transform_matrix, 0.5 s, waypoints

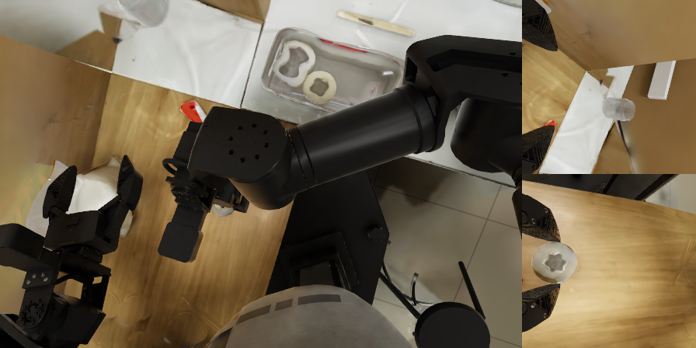R 213 89 75, -35 25 -90, 59 81 0, 55. L 367 221 197, 79 -13 -60, -17 -99 -1, 92. Camera 281 -103 700, -6 15 -99, -35 -93 -12
right matrix: -0.732 0.586 -0.347 0.213 0.531 0.810 0.249 0.089 0.427 -0.002 -0.904 0.075; gripper: 0.055
left matrix: 0.594 -0.168 0.787 0.367 -0.106 -0.986 -0.130 0.221 0.798 -0.006 -0.603 0.197; gripper: 0.092

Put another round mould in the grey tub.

right matrix: -0.715 0.615 -0.332 0.288 0.556 0.789 0.262 -0.088 0.423 0.003 -0.906 0.118; gripper: 0.014
